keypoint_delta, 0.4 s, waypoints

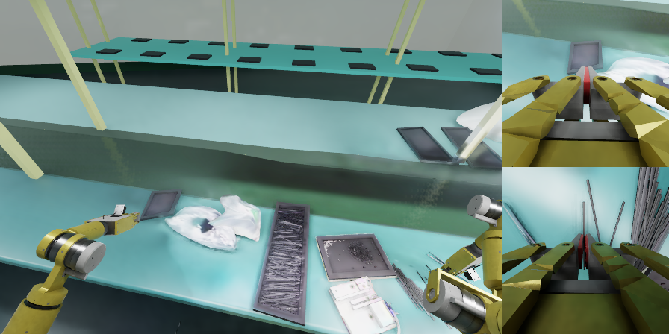R 687 809 331, -1 100 -1, -96 -1 -28, 3. L -425 667 497, -2 69 73, 100 1 1, 0. Base. Camera 838, 0 65 76, 100 0 0

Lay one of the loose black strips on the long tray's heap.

R502418503505499504497500501 L499498501501502499501502500 B500500500
